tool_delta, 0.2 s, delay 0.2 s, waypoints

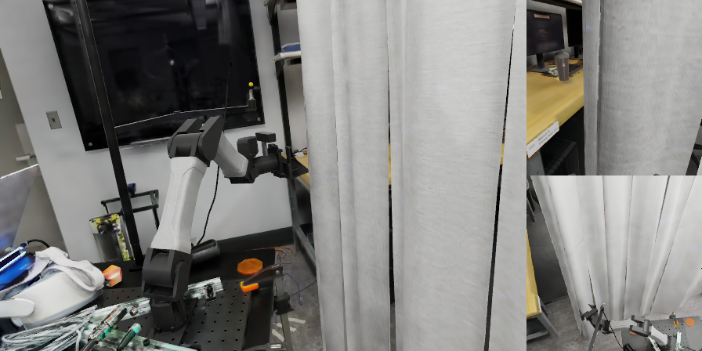R 79 306 1077, 89 2 45, 45 -2 -89, 74. Camera 454, -4 28 96, 99 13 0

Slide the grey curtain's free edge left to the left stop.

R498499499501500499501
